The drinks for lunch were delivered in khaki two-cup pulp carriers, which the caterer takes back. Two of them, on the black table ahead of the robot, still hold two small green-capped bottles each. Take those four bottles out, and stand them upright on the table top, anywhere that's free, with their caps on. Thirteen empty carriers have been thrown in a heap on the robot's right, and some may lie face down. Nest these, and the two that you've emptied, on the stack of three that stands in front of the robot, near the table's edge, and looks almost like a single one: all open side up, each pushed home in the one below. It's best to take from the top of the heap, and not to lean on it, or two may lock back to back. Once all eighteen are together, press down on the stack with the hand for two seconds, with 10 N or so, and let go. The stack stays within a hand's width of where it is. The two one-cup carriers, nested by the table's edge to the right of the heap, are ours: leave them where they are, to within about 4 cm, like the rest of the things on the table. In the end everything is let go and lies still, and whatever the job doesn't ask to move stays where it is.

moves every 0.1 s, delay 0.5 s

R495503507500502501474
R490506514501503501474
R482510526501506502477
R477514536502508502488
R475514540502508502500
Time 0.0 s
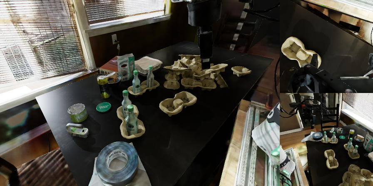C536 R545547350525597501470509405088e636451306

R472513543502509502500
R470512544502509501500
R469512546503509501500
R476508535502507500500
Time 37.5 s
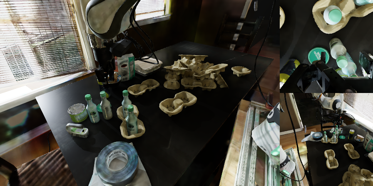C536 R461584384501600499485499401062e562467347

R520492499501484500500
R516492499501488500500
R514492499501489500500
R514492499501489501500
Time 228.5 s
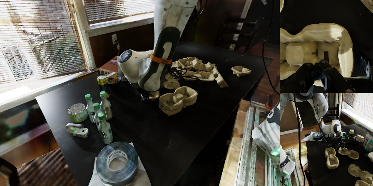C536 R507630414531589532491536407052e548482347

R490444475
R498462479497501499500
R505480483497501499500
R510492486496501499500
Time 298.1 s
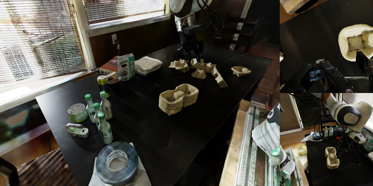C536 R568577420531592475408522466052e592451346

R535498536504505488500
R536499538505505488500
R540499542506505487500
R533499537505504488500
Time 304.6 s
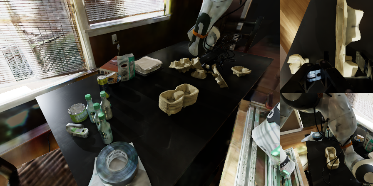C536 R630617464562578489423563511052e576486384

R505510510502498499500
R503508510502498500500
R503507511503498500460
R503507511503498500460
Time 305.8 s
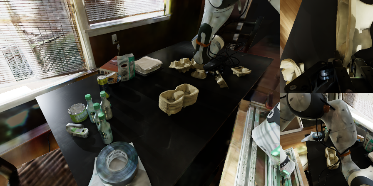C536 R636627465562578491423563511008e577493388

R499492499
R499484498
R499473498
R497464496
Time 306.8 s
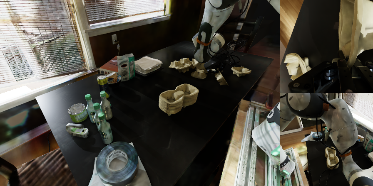C536 R638622468563577494424563512005e577492387

R498487482496499500496
R499492483496499500496
R499493484496499500496
R499493485496499500496
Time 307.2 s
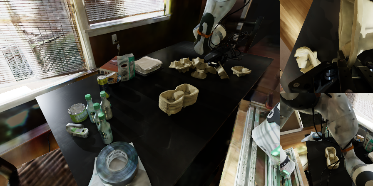C536 R637611470563578494423563514005e577485384

R498492487497499500496
R498493491
R498495495
R500498498
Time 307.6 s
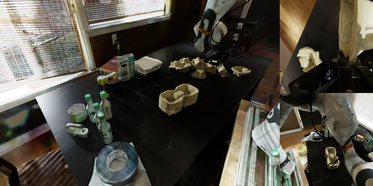C536 R637608468562578493423563513005e578482382

hold
R502501502
R501502502
R501502503
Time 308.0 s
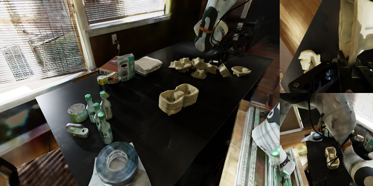C536 R636606465562578492423563511005e578480380

R501502503
R501502503
R501502503
R501502503
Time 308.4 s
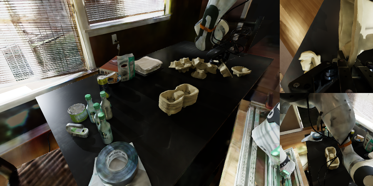C536 R636606464562578491423563511005e579479380

R501502503
R501502503
R501502503
R500501503
R500501503
R500500503
R500500502
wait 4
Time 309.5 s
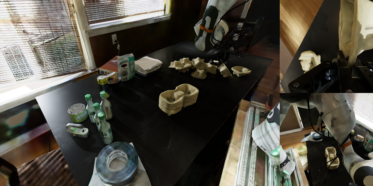C536 R636606465562578491423563511005e578480380

R490499499502502502496
R480498499503504504496
R465497498505506506496
R452496495507509509496
R445495492507510510496
R442494490507511512496
R442493487507512513496
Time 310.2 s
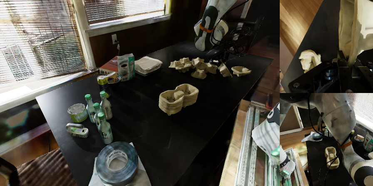C536 R636606466563578492423563512005e578480380

R444493486507513513496
R444493484506514513496
R444495482505514514496
R443495482505514514496
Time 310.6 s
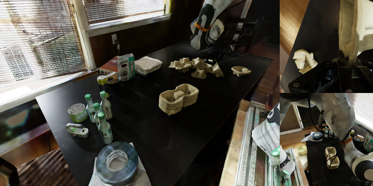C536 R624606467557582495420557522005e577478378

R458496482503511511496
R458496482503511511496
R455497482503512511496
R449497482504513513496
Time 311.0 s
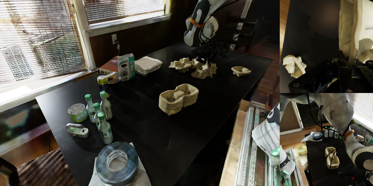C536 R610605467549587496418547533005e576476375

R458496483503510511496
R456497484503511511496
R454498485504513513496
R452499486504514514496
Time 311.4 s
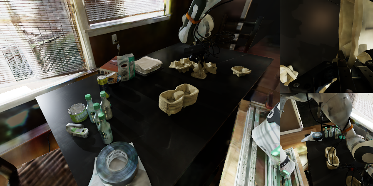C536 R597605466539592497418536545005e575474373

R449499487504514514496
R448500488504513513496
R452500489504512512496
R451504490503512511496
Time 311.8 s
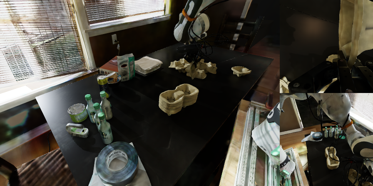C536 R586605465532595497420529553005e575473371

R451508490503512511496
R449510492503513512496
R462508494502510509496
R466516496502509508496
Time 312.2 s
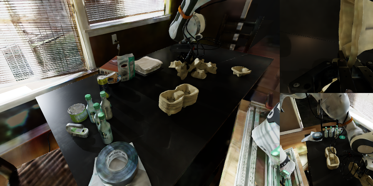C536 R573607463521598497425518563005e575472370

R468524498502509508496
R475532499502507506496
R483538500501505504496
R491535501501504502496
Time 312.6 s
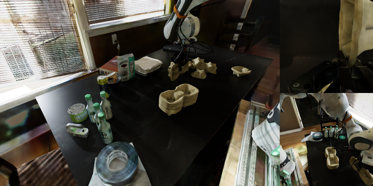C536 R558609461510599498431508572005e573473370

R494530503501503502496
R494518504501503502540
R494509503500503503540
R493502502500502503540
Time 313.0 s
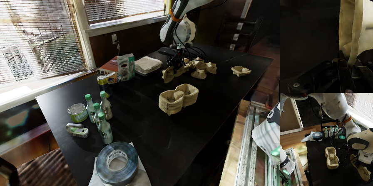C536 R551616459505600499434504575005e571476371

R493500501500502503540
R494500500500502503535
R494500499500502503526
R495488498500501502516
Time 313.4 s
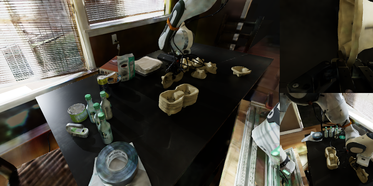C536 R551623460506600499435504576017e569480374

R496474499500501501507
R497455499
R498438497
R500435493
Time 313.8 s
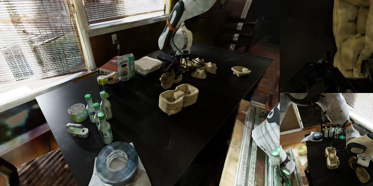C536 R550623460504600499436503577055e569481374

R502438490
R505458487
R508477486498500497500
R510492485498500497500
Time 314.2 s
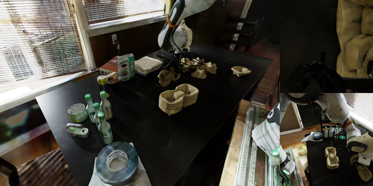C536 R548616462502600501437501577062e570478372

R511498485498500496500
R510499486498500496500
R509497488499499496500
R506496490
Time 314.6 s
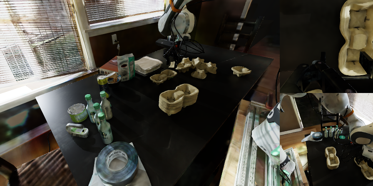C536 R546601464500600501437499577062e573471368

R504495492
R502495495
R502496498
R501498500
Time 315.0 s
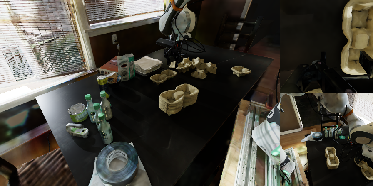C536 R548602462502600500437501577062e574470367

hold
R499502501
R499502501
R499502501
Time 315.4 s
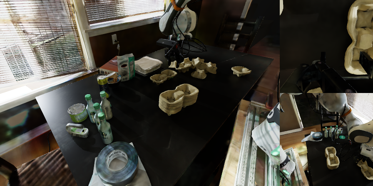C536 R549601460504600500436503577062e574469366

R499502502
R499502502
R499502502
R499502502
R499502502
R499502502
R499502502
R499502502
R499502502
R499501502
R499500503
R499500503
R499500503
R500500502
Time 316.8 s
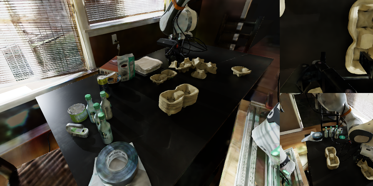C536 R549601459504600499436503577062e574469366

hold
hold
hold
R499502503500495501515
R497504505500489501515
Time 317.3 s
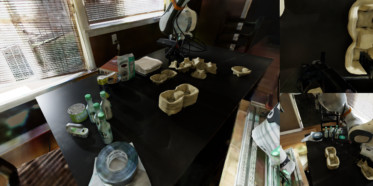C536 R549601460504600499436503577062e574469366

R495507508499481501511
R494510510499476501500
R493512512499474501500
R493513513500472500500
R493512513500472500500
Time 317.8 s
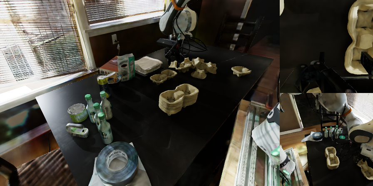C536 R549601460504600499435503576071e574469366

R492512513500471500500
R491512514500471501500
R492512514500471501500
R492512514500471501500
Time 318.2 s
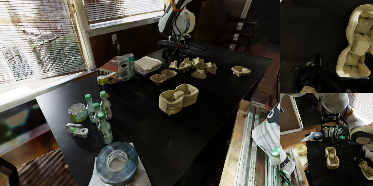C536 R547604463502600499417503556077e574472370

R492511514500471501500
R492511514500471501500
R491511514500471501500
R492511513500471501500
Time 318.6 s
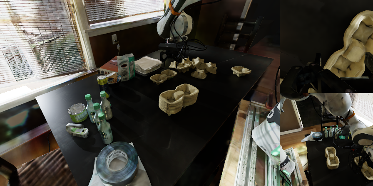C536 R544607466502600499405502531077e574475373

R492512513500471500500
R492511512500470500500
R492511511500470500500
R492511510500471501500
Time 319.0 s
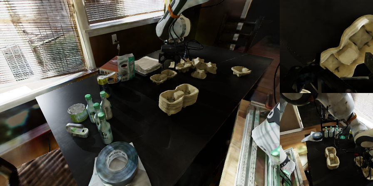C536 R542610469501600499400501502077e575479377

R493510509500471501500
R494510509500471501500
R494510509500470500500
R493520510500478500500
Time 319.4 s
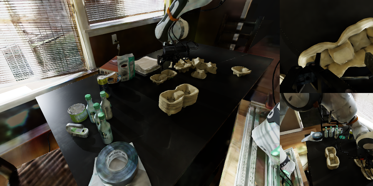C536 R541613472501600499403501477077e576482380

R491531511500485500500
R492538509500492500500
R493542507501495500500
R495538507501497500500
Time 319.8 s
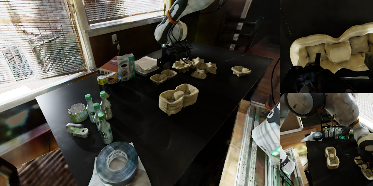C536 R539617475500600499415499447077e577486384

R495532506502497500500
R496519506502498500500
R496509506502498501500
R496502505
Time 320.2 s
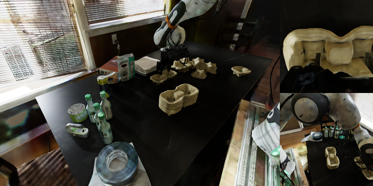C536 R538626476500600498421499439077e577492387

R496499504
R496499503501498501460
R497499502501498500460
R497500502501498500460
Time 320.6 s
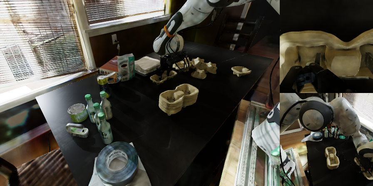C536 R538634476501600498421499438077e575498390

R499501501501499500460
R499501501501499500460
R500501500500499500460
R500494500500500500460
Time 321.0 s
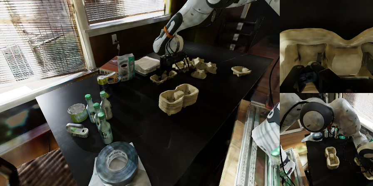C536 R537634477500600498422499438063e575499390

R501486499
R501474499
R501463498
R502455496
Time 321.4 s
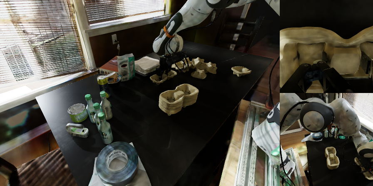C536 R536633477500600499422499437058e575499390

R505451492
R507451487497500498490
R509453485497501498490
R510466483497501498490
R510478483497501498490
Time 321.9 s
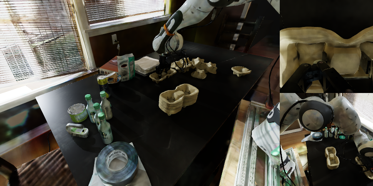C536 R535628480499600501423500437058e576496389

R511488483497501498490
R510493484497501498490
R510494485497501498490
R509492487497501498490
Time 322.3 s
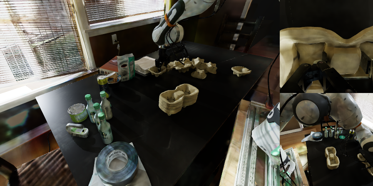C536 R534616481498600502423500436058e577491387

R507491489498501498490
R505492492
R502495494
R500498497
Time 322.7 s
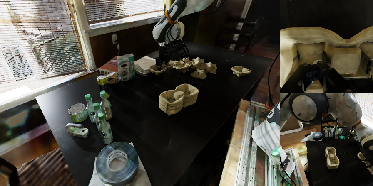C536 R535615480498600501423499436058e578488386

R499501499
R499503501
R499503502
R499502503
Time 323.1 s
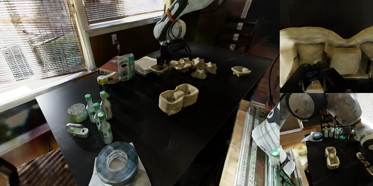C536 R537613478499600500423499436058e578486385

R499502503
R499502503
R499502503
R499502503
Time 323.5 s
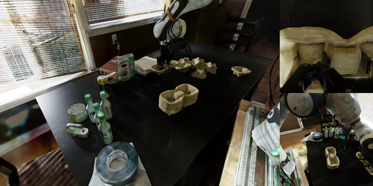C536 R537613476500600499423500437058e578485384

R499502503
R499502503
R499502503
R498502503
R498501503
R498501503
R499501503
R499500502
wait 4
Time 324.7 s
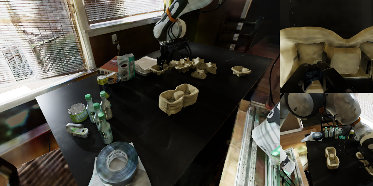C536 R537613477500600499422500437058e578486384

hold
R501494493
R502487485500501500490
R504476467499502500490
R506464450499503500490
R508462439
R511463434500503500490
R514468433
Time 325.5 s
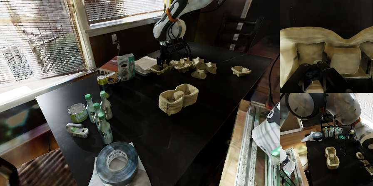C536 R536613477500600500422500437058e578484383

R514477446
R515482447500502500490
R515486446500503500490
R514487442
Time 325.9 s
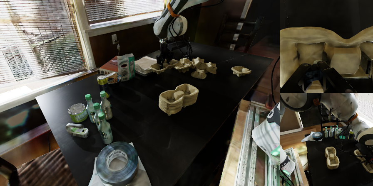C536 R536606467500600499421499439058e579477378

R512489451
R512489449501502500490
R513490447
R514491442501503500490
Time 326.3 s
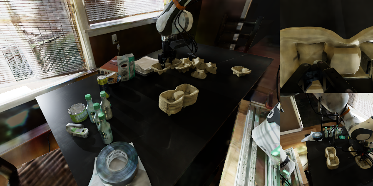C536 R537601454500600498419499441058e582467369

R512492451
R512491450
R513491449500502501490
R514492444500503501490
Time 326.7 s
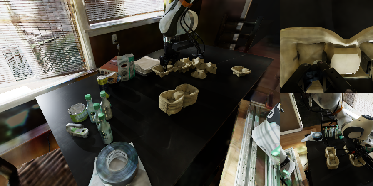C536 R539600444501600498418500442058e584462364

R513492453
R512491451
R512490449501502501490
R512490444
